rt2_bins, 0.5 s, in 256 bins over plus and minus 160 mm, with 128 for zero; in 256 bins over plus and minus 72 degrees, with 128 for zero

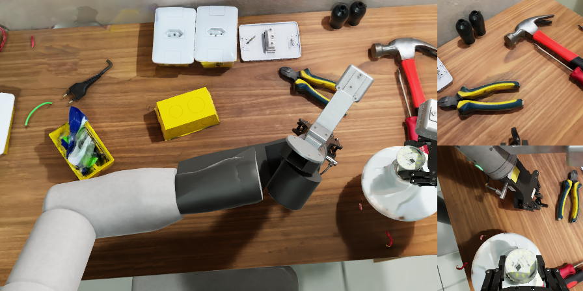R 344 -307 173, 13 48 -87, 97 -26 0, 42. L 426 -193 45, 48 -31 -82, -56 -83 -1, 22. Camera 133 -10 952, 28 1 -96, 3 -100 0

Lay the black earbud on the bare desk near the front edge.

0 128 128 128 128 128 128 255 121 132 139 128 128 128 181
